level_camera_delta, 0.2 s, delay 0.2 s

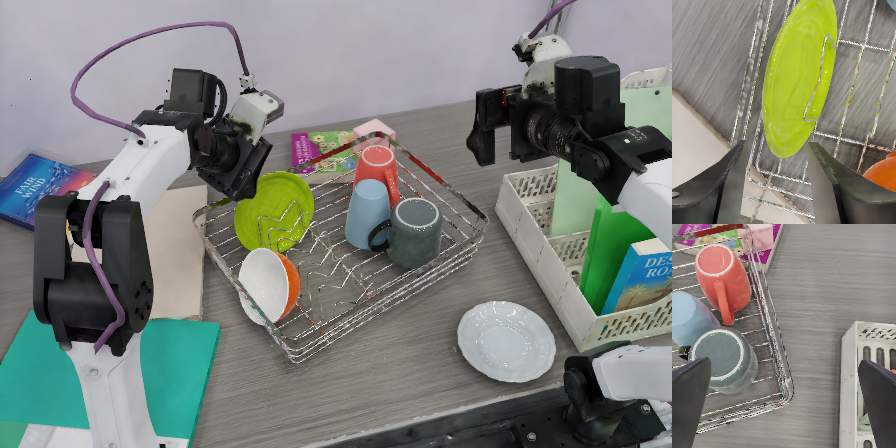R 238 591 752, -31 37 88, 94 0 34, 92. L -144 711 778, 41 70 59, 75 11 -66, 36. Camera 890, 0 72 69, 100 0 0

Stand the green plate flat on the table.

R500500500500500500500 L502490505504504496501
